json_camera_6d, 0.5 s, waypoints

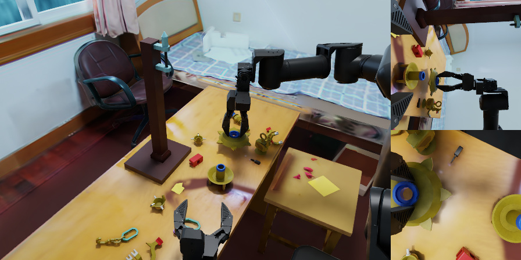R 153 12 1114, -1 81 58, -99 -7 9, 42. L 25 197 770, 10 -54 83, 99 6 -8, 90. Camera 760, 0 -79 -61
{"right": {"position": [0.153, 0.012, 1.114], "rotation": [-0.115, 0.579, -0.807, -0.993, -0.072, 0.090], "gripper": 0.042}, "left": {"position": [0.025, 0.197, 0.770], "rotation": [0.010, -0.836, -0.548, 0.995, 0.063, -0.078], "gripper": 0.090}}

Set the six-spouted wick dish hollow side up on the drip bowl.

{"right": {"position": [0.136, -0.003, 1.072], "rotation": [-0.193, 0.382, -0.904, -0.969, -0.216, 0.116], "gripper": 0.000}, "left": {"position": [0.050, 0.133, 0.795], "rotation": [0.017, -0.804, -0.595, 0.985, 0.117, -0.130], "gripper": 0.061}}
